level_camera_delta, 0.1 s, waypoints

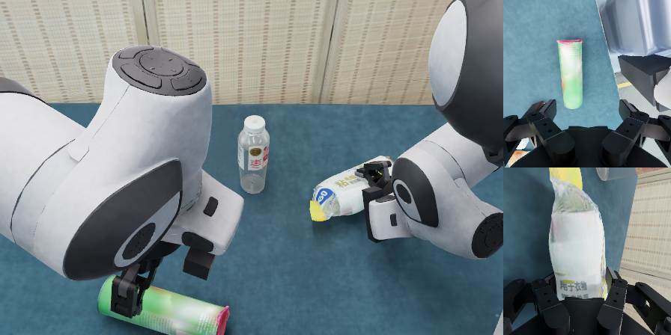R 248 707 614, -29 58 76, -20 -81 55, 54. L -114 523 302, -16 99 5, -29 0 -96, 85. Camera 765, 2 73 69, 100 -3 0

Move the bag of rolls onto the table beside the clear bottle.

R496505506501502500460 L502506502500499500500
